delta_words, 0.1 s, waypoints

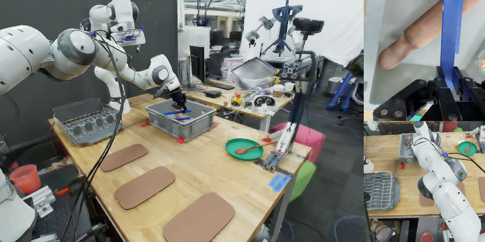R -4 403 997, 38 92 8, 44 -26 86, 18. Camera 546, -2 43 90, 100 5 0

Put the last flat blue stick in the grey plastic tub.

R right 3 down 46 away 8 tipaway 2 ccw 1 tipleft 1 close 18
